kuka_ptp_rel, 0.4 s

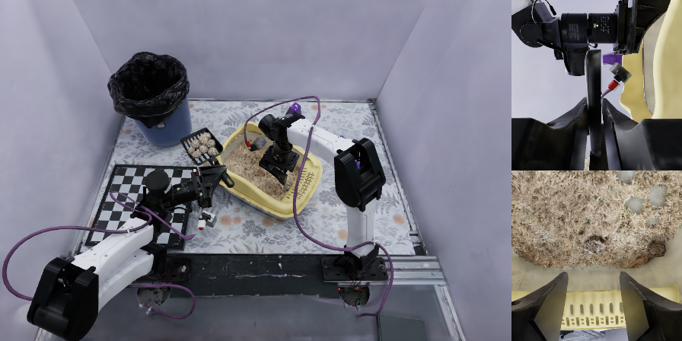R joints 35 115 93 -65 -1 -22, 303 -103 86, 5 5 -100, 84 -54 2, 54. L joints -21 49 13 34 51 94, 229 100 222, 31 -95 -3, 2 4 -100, 12. Camera -193 19 887, 54 -2 -84, -1 -100 2

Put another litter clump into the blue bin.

R: PTP_REL {A1 -0.02, A2 0.13, A3 -0.09, A4 0.41, A5 -0.03, A6 -0.02}
L: GRIP(0.0)
